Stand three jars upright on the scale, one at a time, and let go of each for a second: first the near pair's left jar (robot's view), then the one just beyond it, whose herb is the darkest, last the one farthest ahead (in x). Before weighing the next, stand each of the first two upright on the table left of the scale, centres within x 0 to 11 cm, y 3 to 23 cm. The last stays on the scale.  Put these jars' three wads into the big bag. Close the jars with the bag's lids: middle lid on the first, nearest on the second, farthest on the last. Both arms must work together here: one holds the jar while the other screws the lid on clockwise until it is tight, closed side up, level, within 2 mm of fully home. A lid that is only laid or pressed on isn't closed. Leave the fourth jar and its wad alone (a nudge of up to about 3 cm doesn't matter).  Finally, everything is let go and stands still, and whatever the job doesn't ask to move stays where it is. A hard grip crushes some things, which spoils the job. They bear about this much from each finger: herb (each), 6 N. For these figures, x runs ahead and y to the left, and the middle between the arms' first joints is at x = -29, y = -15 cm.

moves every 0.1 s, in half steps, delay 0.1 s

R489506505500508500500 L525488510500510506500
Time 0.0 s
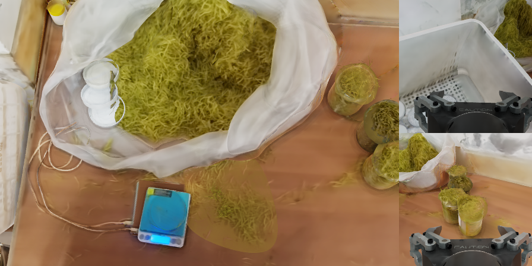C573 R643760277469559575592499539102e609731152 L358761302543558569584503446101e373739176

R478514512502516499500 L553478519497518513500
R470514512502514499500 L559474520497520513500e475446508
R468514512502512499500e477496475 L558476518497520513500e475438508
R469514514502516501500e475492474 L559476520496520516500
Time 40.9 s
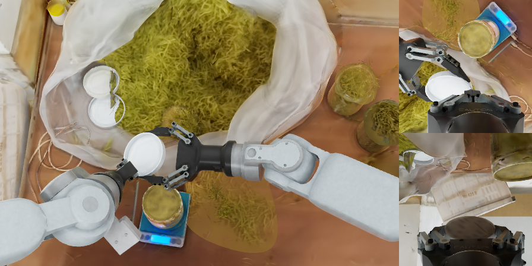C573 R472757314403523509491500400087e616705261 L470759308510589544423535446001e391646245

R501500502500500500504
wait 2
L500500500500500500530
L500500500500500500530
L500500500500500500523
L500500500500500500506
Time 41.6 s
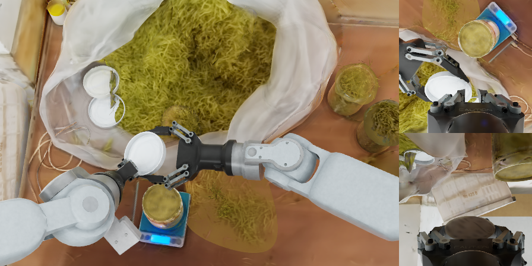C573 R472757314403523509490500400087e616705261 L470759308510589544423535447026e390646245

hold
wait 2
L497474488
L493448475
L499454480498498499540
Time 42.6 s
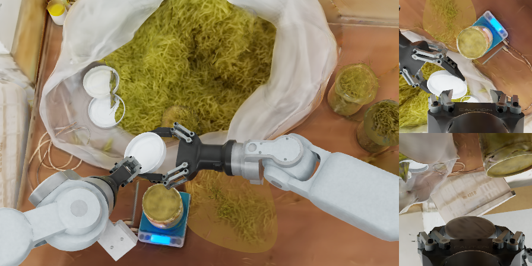C573 R472757314403523510485477404087e616705261 L468751302507592538426531440077e388646237

R501500498402522511500 L494480491479478499517
R502502499401524509500 L492484492477476500505e526480504
R503502505401524509500 L492488494477476500500e526480506
R502502501401524509500 L491490496479478499500
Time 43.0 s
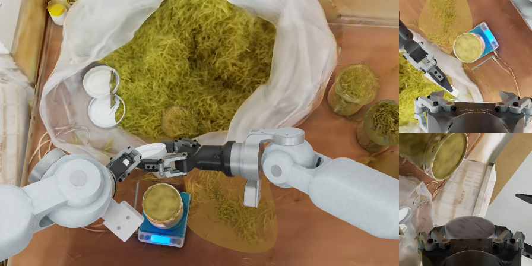C573 R472757313403523509475417450087e616706261 L466748299502597524437520425101e391643238

R503502503401524509500 L493492496481480499500
R501502502403524509500 L493492496483480498500
R501504504403524509500 L492494494483480498500
R502502501403524509500 L494494493482482501500e528482503
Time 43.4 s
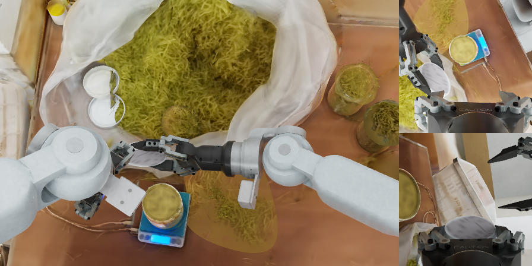C573 R472757314403523510480405526087e615705262 L464746296500599510448509415101e395641240

R503504503401524509500 L494494493482482501500e534478504
R503504503401524509500e500502500 L494494502492488500500
R503506503403524507500e502510499 L497496505
R503504503403524509500
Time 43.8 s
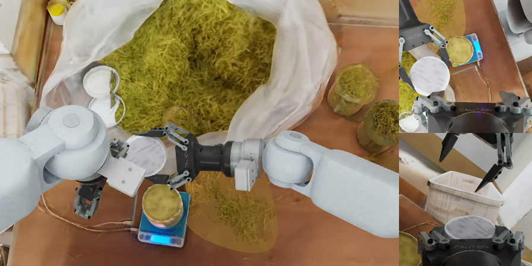C573 R472757313403523510496450586087e615704262 L463746295500600501457500410101e399639241

R503502503401524509500 Le518486489
R525514485444512506500 Le520484489
R547520465488500503500
R551526458
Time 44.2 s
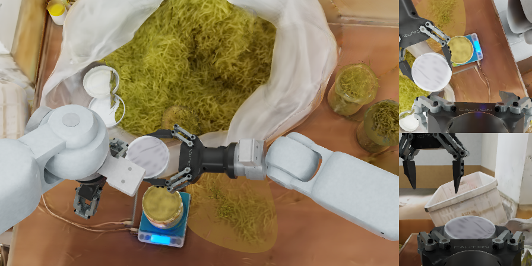C573 R475758311403523509509499600087e617705260 L463745295500600501457500410101e401637239

R546526455499498502500
R545526457
R540526465498498501500 Le516488492
R526516475 Le518488491
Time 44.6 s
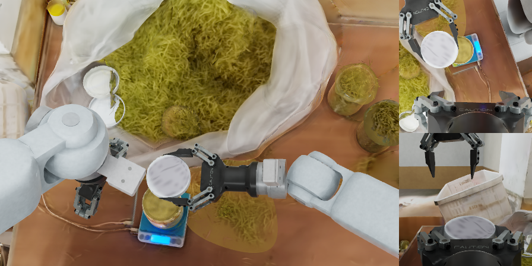C573 R484763303403522507507500600087e623707250 L463745295500600501457500410101e401637239

R522516480
R520516480
R518518483
R513514486
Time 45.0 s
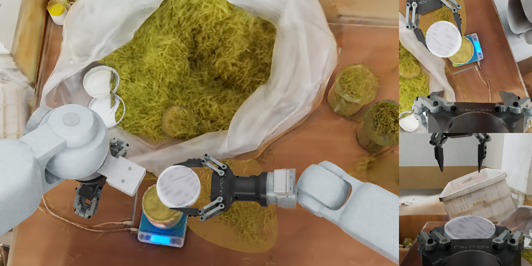C573 R489766299403522506507500600087e625708246 L463745295500600501457500410101e402636238

R512512489
R510510491
R510508491
R508508492
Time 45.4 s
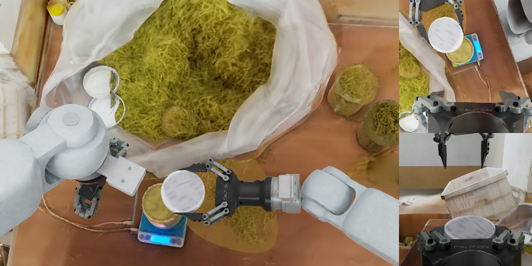C573 R491768297403522506507500600087e626708244 L463745295500600501457500410101e403636238

R508508492
R508508492 Le509494496
R505506495 Le509494496
R501504498
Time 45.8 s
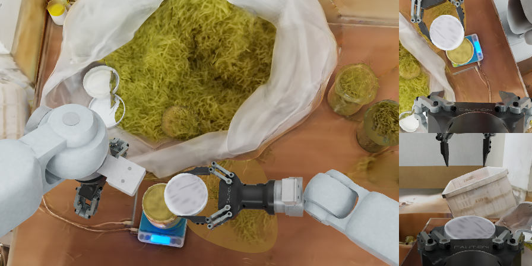C573 R492769296403522506507500600087e627709242 L463745295500600501457501410101e403635237

hold
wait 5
R477508498501500502500
R455516493
R462512489
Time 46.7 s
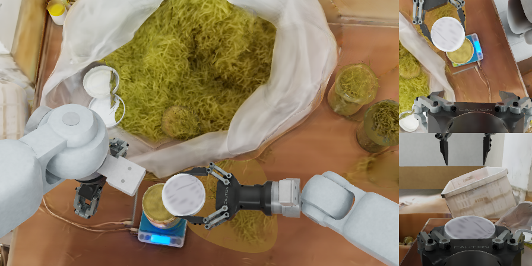C573 R490770296403521507507500600087e626710244 L463745295500600501457500410101e404635237

R469508492
R468510496
R467510492
R476506496501498502500
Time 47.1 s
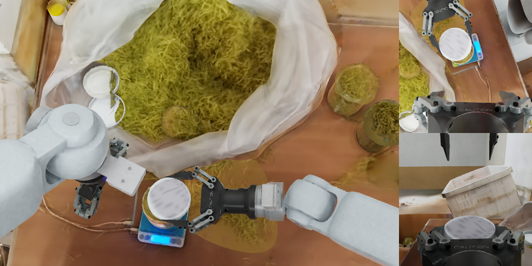C573 R483773294402521507507500600087e623711250 L463745295500600501457501410101e404635237

R485510498
R494514502
R497516503
R497514503e490492517
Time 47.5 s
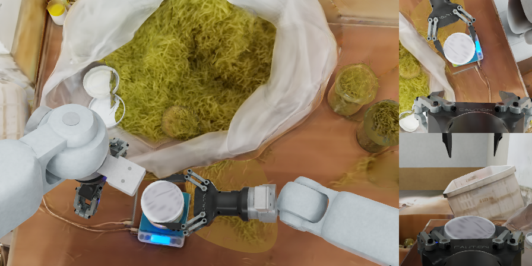C573 R480775293402520506506500600087e621713253 L463745295500600501457501410101e404635237

R499508502e491488515
R501508504
R502510506
R501514504
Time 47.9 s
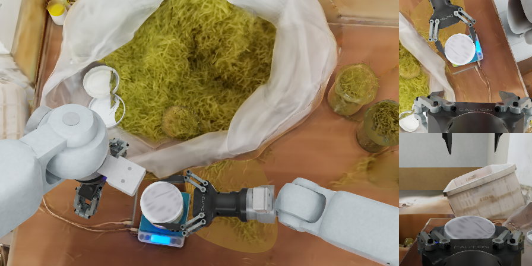C573 R479777293402520506506500600087e620712255 L463745295500600501457501410101e404635237

R501512504
R501506504
R501502504
hold
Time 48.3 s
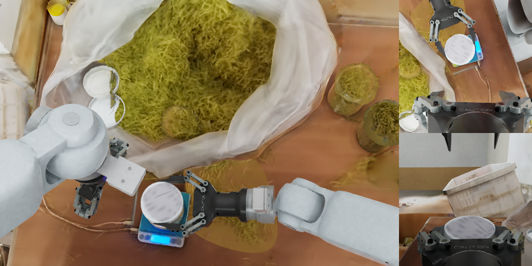C573 R480778293402520506506500600087e620713255 L463745295500600501457501410101e404635237

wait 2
R501502502500502500515
R501502502500502500515
R499502498500500500512
hold
